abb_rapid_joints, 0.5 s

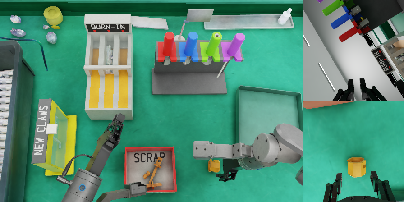R joints 12 59 -46 -116 -12 47 60, 264 -199 55, 2 21 -98, 99 -11 0, 52. L joints -38 59 107 -128 81 67 -8, 350 82 252, 91 -40 -5, 15 45 -88, 12. Camera 155 24 838, 38 -3 -93, -2 -100 2
T_ROB_R: MoveAbsJ [11.8,58.6,-46.1,-116.5,-12.4,46.8,59.8], vmax, fine, tool0;
T_ROB_R: g_MoveTo 51.8;
T_ROB_L: MoveAbsJ [-37.8,58.7,107.4,-127.8,80.5,67.1,-8.0], vmax, fine, tool0;
T_ROB_L: g_MoveTo 11.9;

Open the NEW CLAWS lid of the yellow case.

T_ROB_L: MoveAbsJ [15.0,48.4,62.6,-113.0,31.9,65.3,59.5], vmax, fine, tool0;
T_ROB_L: g_MoveTo 0.0;
